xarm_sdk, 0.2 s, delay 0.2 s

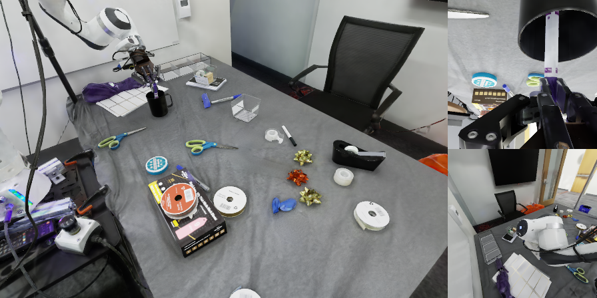R 529 216 148, 0 -70 -72, 100 -1 0, 14. Camera 256 -730 615, 40 63 -67, 82 -58 -5
arm.set_servo_cartesian([529.3, 215.9, 147.9, 179.6, 44.2, 89.4])
arm.set_gripper_position(134)

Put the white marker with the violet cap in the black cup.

arm.set_servo_cartesian([532.6, 223.3, 144.3, 180.1, 43.0, 89.2])
arm.set_gripper_position(0)
